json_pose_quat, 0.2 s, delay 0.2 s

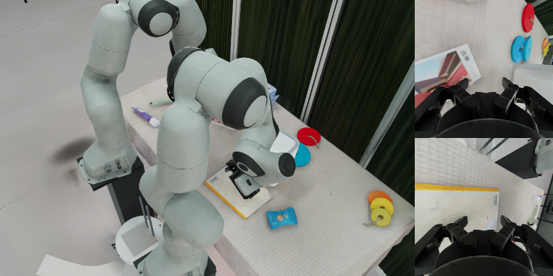R 302 -107 35, -9 56 -82, -13 81 57, 85. L 475 126 31, 7 -57 -82, 10 -81 58, 85. Camera -205 -661 1092, 38 55 -74, 83 -56 1
{"right": {"position": [0.302, -0.107, 0.035], "rotation": [0.022, 0.074, -0.952, -0.297], "gripper": 0.085}, "left": {"position": [0.475, 0.126, 0.031], "rotation": [0.302, 0.951, 0.059, 0.017], "gripper": 0.085}}

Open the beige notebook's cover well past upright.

{"left": {"position": [0.475, 0.128, 0.029], "rotation": [0.300, 0.952, 0.059, 0.019]}}
